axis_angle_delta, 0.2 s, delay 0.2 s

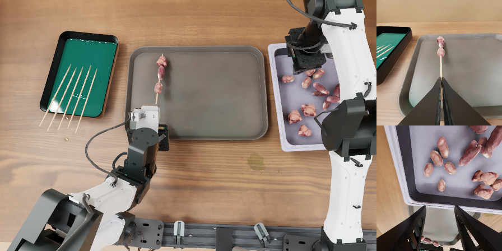R 473 -153 105, 0 8 -100, -96 -28 -2, 52. L 297 209 63, 86 4 -51, 5 -100 1, 3. Camera 32 53 880, 29 7 -95, 11 -99 -4

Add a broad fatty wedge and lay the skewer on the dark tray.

right position: -0.1 -0.8 -0.6; rotation: -0.36 0.24 -0.90 2.5; gripper: 5.2
left position: 0.0 0.7 -1.1; rotation: 0.26 0.34 0.90 2.6; gripper: 0.0
